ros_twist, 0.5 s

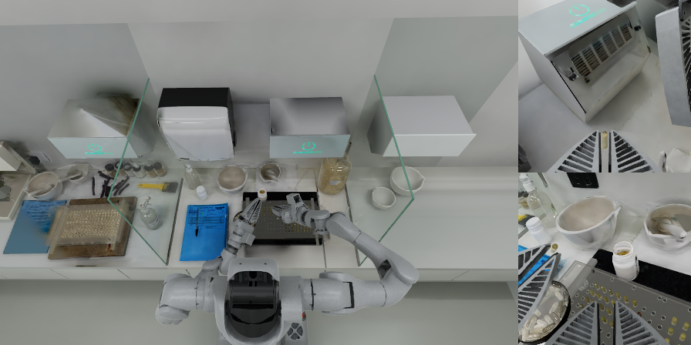R 497 -73 96, 52 54 -66, 53 -81 -24, 15. L 511 11 135, 82 -47 34, -10 -69 -72, 9. Camera -196 -36 1421, 56 3 -83, 1 -100 -3

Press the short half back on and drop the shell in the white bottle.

right_twist: {linear: {x: -0.021, y: -0.026, z: -0.060}, angular: {x: -0.36, y: -0.24, z: 0.39}}
right_gripper: {position: 0.015}
left_twist: {linear: {x: 0.000, y: 0.000, z: 0.000}, angular: {x: 0.00, y: 0.00, z: 0.00}}
left_gripper: {position: 0.007}
